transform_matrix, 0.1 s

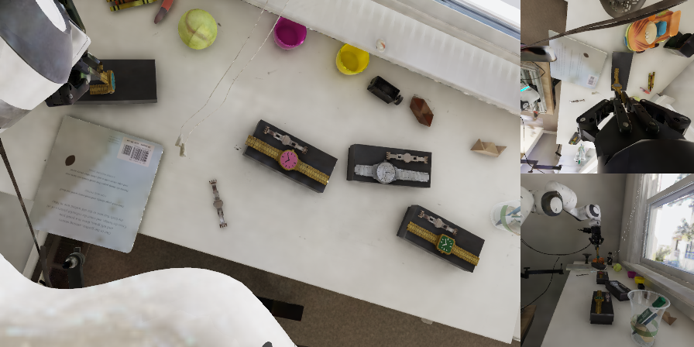R 536 416 164, 7 -24 -97, 96 26 0, 13. Camera 388 282 709, 11 -19 -98, 19 -96 21
matrix: -0.254 0.965 0.067 0.536 0.934 0.262 -0.241 0.416 -0.250 0.002 -0.968 0.164; gripper: 0.013

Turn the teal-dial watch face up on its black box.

matrix: -0.250 0.966 0.070 0.541 0.925 0.260 -0.279 0.441 -0.287 -0.005 -0.958 0.128; gripper: 0.000
